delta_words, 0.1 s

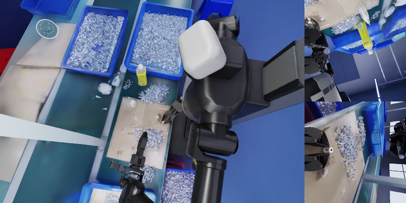R 76 1030 188, -69 28 -67, -70 0 72, 12. L -41 854 90, 24 9 97, 35 -94 0, 13. Camera 1047, 0 95 30, 100 0 0

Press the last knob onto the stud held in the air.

R tipaway 0 close 12 L left 2 down 4 tipnear 4 cw 4 tipleft 7 close 13
